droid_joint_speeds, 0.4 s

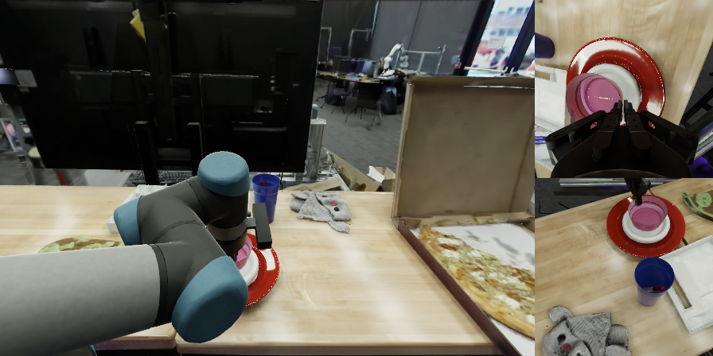R joints -214 -113 134 -118 -75 26, 381 -24 82, 24 14 -96, -83 -48 -28, 4. Camera 2 -239 535, 84 29 -47, 35 -94 4

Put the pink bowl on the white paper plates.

[0.00, 0.01, 0.03, -0.05, 0.00, 0.00, 0.67]
